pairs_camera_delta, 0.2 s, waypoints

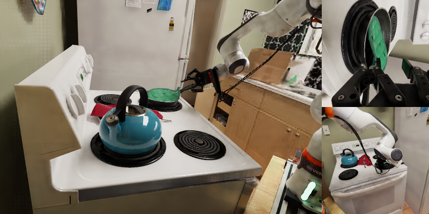R 127 -119 1030, -94 32 11, -34 -87 -35, 45. Camera 395, 13 -93 -36

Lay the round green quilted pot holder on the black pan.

position x=+29 y=-37 z=-20 rotation rx=-0.2 ry=-1.0 rz=+0.2 grip=+11
